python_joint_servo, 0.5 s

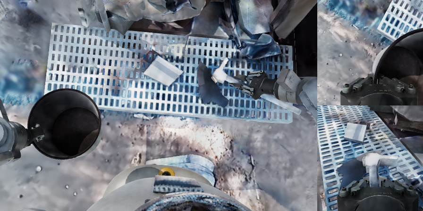R joints -45 37 -10 84 19 -7 -43, 457 -195 715, 30 65 -70, 93 -37 6, 21. L joints 140 -22 -78 -134 -133 25 -61, 203 383 806, 13 4 -99, 50 -86 3, 7. Camera 115 27 1706, 23 2 -97, 8 -100 0
right.servo_j([-0.777, 0.645, -0.166, 1.468, 0.339, -0.117, -0.759])
right.gripper.move(0.021)
left.servo_j([2.440, -0.390, -1.353, -2.345, -2.319, 0.430, -1.059])
left.gripper.move(0.007)

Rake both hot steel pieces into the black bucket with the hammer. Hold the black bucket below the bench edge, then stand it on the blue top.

right.servo_j([-0.579, 0.799, -0.264, 1.437, 0.191, -0.207, -0.828])
right.gripper.move(0.000)
left.servo_j([2.488, 0.148, -0.856, -2.261, -2.223, -0.192, -0.746])
left.gripper.move(0.000)
